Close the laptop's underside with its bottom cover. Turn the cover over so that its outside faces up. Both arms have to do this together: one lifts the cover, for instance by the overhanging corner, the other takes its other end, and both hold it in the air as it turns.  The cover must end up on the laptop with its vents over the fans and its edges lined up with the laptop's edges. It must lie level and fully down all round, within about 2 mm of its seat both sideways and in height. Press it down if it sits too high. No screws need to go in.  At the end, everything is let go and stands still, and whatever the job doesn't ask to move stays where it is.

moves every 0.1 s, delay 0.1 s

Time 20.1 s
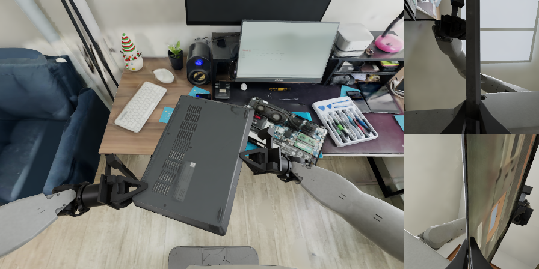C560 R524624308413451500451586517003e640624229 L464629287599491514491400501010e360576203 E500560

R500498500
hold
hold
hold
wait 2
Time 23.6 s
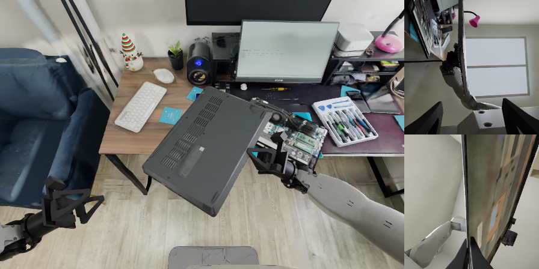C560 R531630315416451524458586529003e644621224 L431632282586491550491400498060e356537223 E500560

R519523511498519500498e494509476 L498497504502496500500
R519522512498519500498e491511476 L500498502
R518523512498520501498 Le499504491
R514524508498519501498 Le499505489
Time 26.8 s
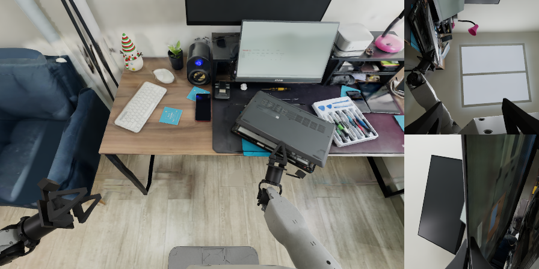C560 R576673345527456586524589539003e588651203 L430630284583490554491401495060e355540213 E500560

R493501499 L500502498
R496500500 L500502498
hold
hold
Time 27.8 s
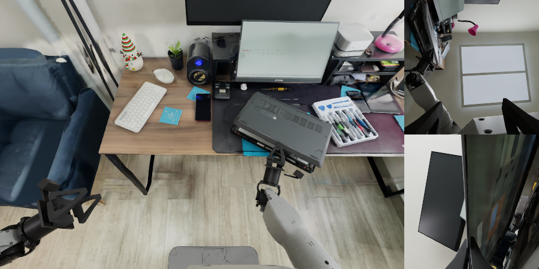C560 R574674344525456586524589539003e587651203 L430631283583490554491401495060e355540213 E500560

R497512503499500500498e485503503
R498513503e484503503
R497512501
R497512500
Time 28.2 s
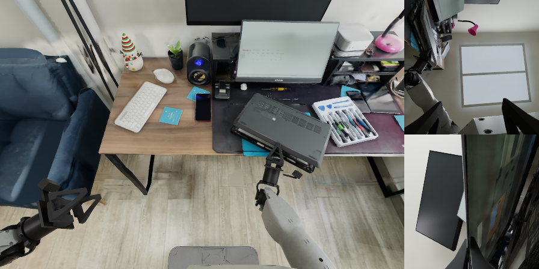C560 R574678345525456586525589538003e583651205 L430631283583490554491401495060e355540213 E500560

R498507500
R499504501
R500501501500500501514
R499500501
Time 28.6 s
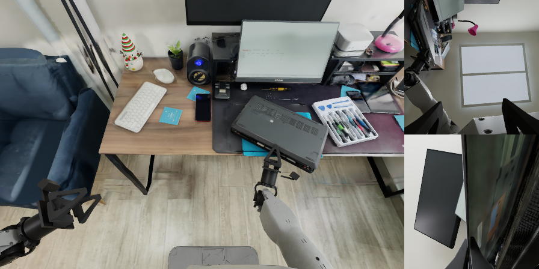C560 R573681345524456586525589538004e582652205 L430631283583490554491401495060e355540213 E500560

R499499500500500501505
R499499499499500501495
R499499498499500501504e494501494
R499499497499500500508e494501493
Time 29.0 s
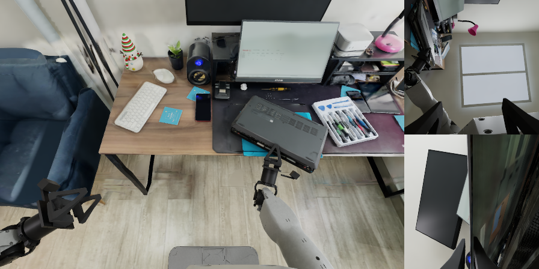C560 R573679346524455586524589539010e582652205 L430631283583490554491401495060e355540213 E500560

R499503496496500503511
R498504497492500505507
R499503497489500507510
R501502497488500507507
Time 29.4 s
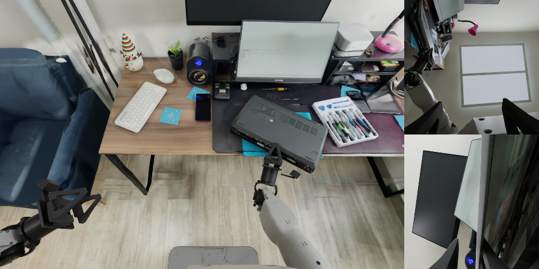C560 R572678346526462589520592533024e581651202 L430631283583490554491401495060e355540213 E500560

R503502497487500508511
R503503497487500508507e503498482
R502502497487500508510e500498483
R501502498487500509507
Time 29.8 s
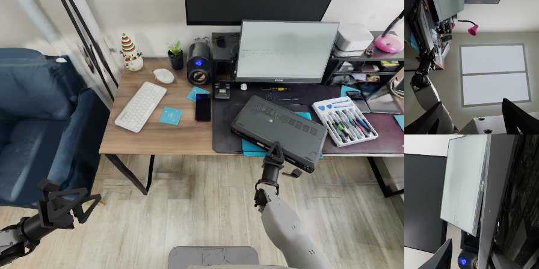C560 R573677346529481594511598517036e584650197 L430631283583490554491401495060e355540213 E500560

R500503499487500509511
R501501499487500508508
R502503499487500508506
R502503500487500508500e500500494
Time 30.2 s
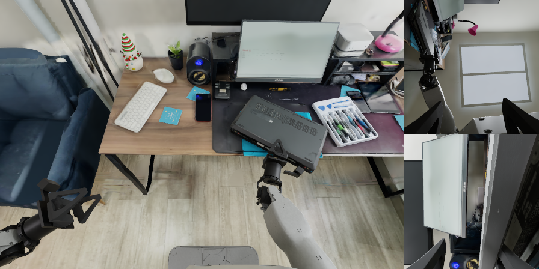C560 R573677347531502595499600499049e586650194 L430631283583490554491401495060e355540213 E500560

R502506499490500507500e495501494
R501506498493500505500
R498507497495500503500
R498506497497499502500
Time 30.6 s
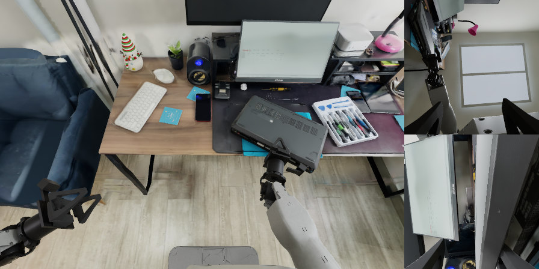C560 R574678347530515594492599487050e586650193 L430631283583490554491401495060e355540213 E500560

R499504498
R500505498
R499505497
R499506497
R500505498
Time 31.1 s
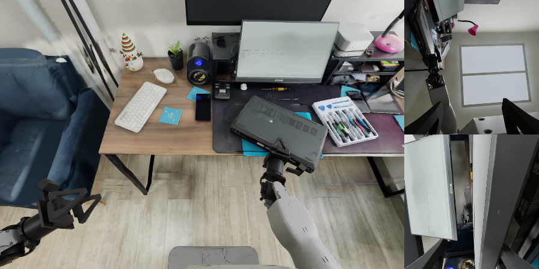C560 R574678347530516594491599486050e586649193 L430631283583490554491401495060e355540213 E500560

R500503499
R500502499
R501502499
hold
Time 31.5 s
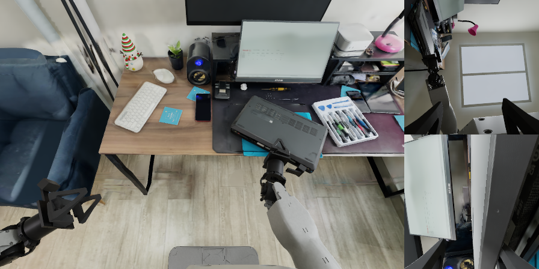C560 R574679347529517594491598485050e586649192 L430631283583490554491401495060e355540213 E500560

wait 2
R502501500
R503501500500501500500
R503502500
R504503500
R503504500e491502498
R503505499e489502498
R500507499
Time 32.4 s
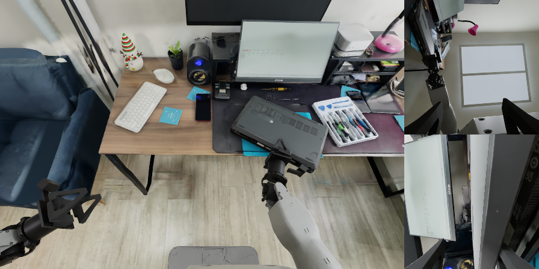C560 R576679347530517594491599486050e586649192 L430631283583490554491401495060e355540213 E500560

R496508499
R496508498
R496507497
R496506496
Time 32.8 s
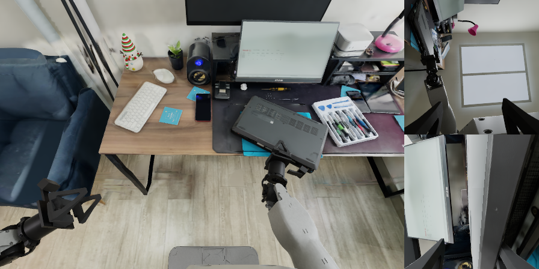C560 R576681346530517594491599485050e584650191 L430631283583490554491401495060e355540213 E500560

R495507496
R496505497
R497504498
R498503499
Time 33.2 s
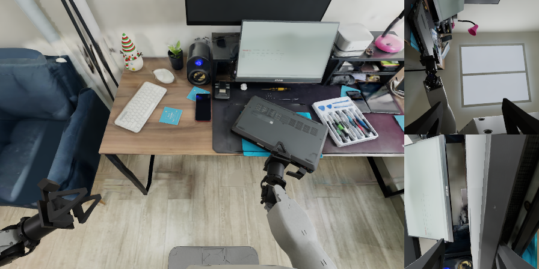C560 R575682345530516594491599486050e583649191 L430631283583490554491401495060e355540213 E500560

R498503500
R498503500
R498502500
hold
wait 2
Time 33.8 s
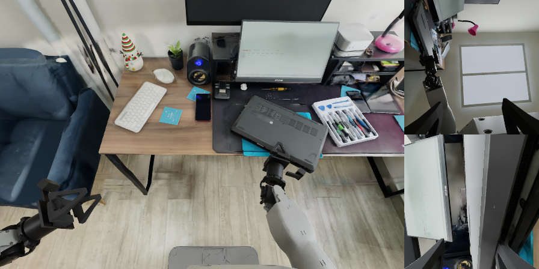C560 R575682345530517594490598486050e583649190 L430631283583490554491401495060e355540213 E500560

hold
R498501498
R497501495
R493499488
R490497482499500500500
R495484490491500502500
R501471501484500504500e509500501
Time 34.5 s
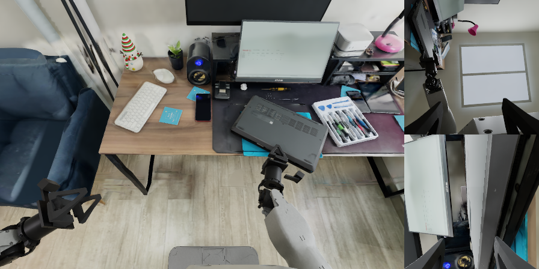C560 R571682340529520593490598482050e583649188 L430631283583490554491401495060e355540213 E500560

R513469522486500503500e508505520
R521479536490501503500
R516496537489500504500
R517500535489499502488
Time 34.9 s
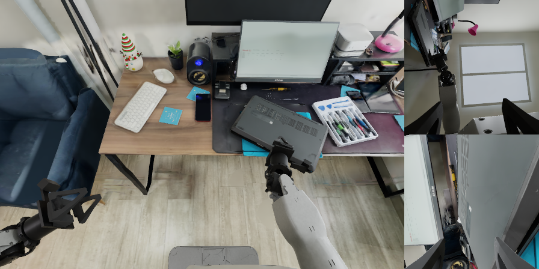C560 R574675347528541587484591462050e585650195 L430631283583490554491401495060e355540213 E500560

R518502536489499502488e505504543
R520503538489500502493e502503545
R515499528493501502500
R510502526494500502488
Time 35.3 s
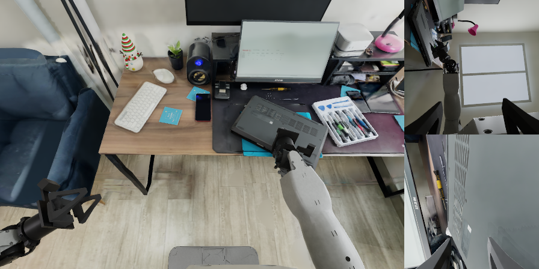C560 R581677360526555579482583448037e588651210 L430631283583490554491401495060e355540213 E500560

R511511524492499502488
R514515524491500502494
R512510519496500500489
R508511510499500500488
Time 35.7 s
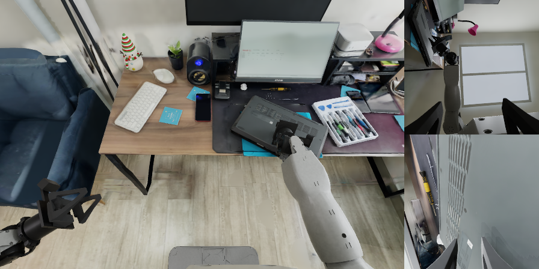C560 R583681368523564574480577439022e588651221 L430631283583490554491401495060e355540213 E500560

R504516503499500500493
R502517499
R501512499499500500489
R499509500500500501489
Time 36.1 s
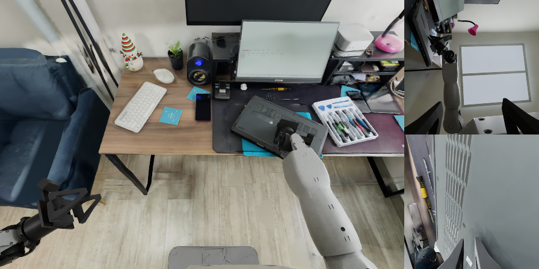C560 R585685370524564573481577439007e588650223 L430631283583490554491401495060e355540213 E500560

R499509499
R500510498
R502510497
R501509497
